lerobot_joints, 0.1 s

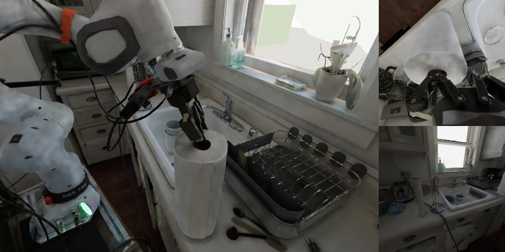R joints -33 -40 -16 -149 -18 135 14, 281 -353 285, 25 -34 -91, 78 62 -2, 46. Camera -6 -593 559, 59 60 -54, 72 -70 1
{"j1.pos": -33.0, "j2.pos": -39.7, "j3.pos": -16.3, "j4.pos": -149.2, "j5.pos": -18.1, "j6.pos": 135.1, "j7.pos": 14.4, "grip.pos": 55}

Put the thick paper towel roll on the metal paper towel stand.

{"j1.pos": -29.0, "j2.pos": -42.5, "j3.pos": -13.9, "j4.pos": -137.1, "j5.pos": -13.8, "j6.pos": 120.6, "j7.pos": 12.0, "grip.pos": 8}
